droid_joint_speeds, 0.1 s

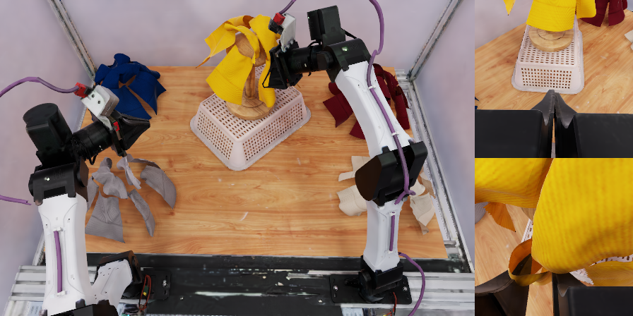R joints 20 120 132 -54 -38 -16, 454 -41 286, 34 78 -52, 84 -50 -20, 21. L joints 16 53 60 -23 60 14, 279 238 335, 70 -70 -14, -70 -71 0, 0. Camera -170 13 951, 51 3 -86, 2 -100 -2

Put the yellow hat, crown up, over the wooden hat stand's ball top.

[0.01, -0.05, -0.18, 0.13, 0.01, 0.01, 1.00, 0.00, 0.00, 0.00, 0.00, 0.00, 0.00, 1.00]
